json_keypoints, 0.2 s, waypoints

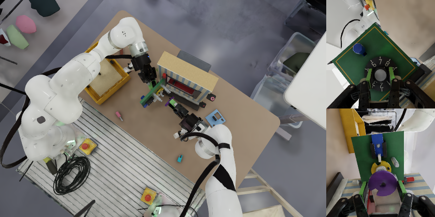R 524 -32 191, 11 99 1, 7 -2 100, 63. L 539 90 190, -50 -81 -31, 61 -7 -79, 33. Camera 361 -111 1267, 11 8 -99, 59 -81 0
{"right": {"points": [510.4, -151.5, 190.4, 520.9, -31.6, 150.1, 526.7, -33.0, 232.8]}, "left": {"points": [598.8, 187.5, 227.8, 555.1, 88.6, 169.5, 522.9, 92.3, 211.2]}}

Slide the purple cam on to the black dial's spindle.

{"right": {"points": [510.9, -140.6, 189.4, 523.1, -21.2, 168.0, 526.1, -21.6, 211.1]}, "left": {"points": [599.0, 187.5, 227.8, 545.3, 89.7, 182.4, 532.9, 91.2, 198.5]}}
